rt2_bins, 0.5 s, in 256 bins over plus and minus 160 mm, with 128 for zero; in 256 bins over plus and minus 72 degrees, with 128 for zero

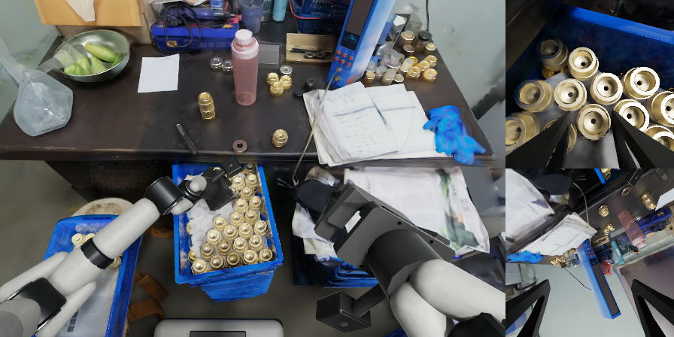R 275 -263 287, 77 -2 -63, 33 86 38, 89. L 496 -68 -95, 31 -58 -76, -88 -47 0, 43. Camera 139 -118 619, 52 -1 -86, -1 -100 1

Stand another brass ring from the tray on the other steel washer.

0 128 128 128 128 128 128 2 128 128 129 128 128 128 132
